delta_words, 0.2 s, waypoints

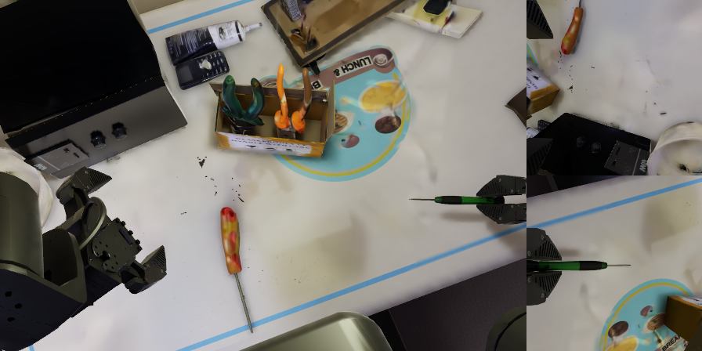R 347 887 176, -41 90 14, 3 -14 99, 13. L -173 775 135, 11 90 41, -59 -27 76, 108. Camera 970, 0 97 24, 100 0 0

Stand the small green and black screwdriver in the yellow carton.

R left 86 up 45 away 23 tipaway 24 ccw 20 tipright 3 close 13 L right 0 tipaway 0 close 1
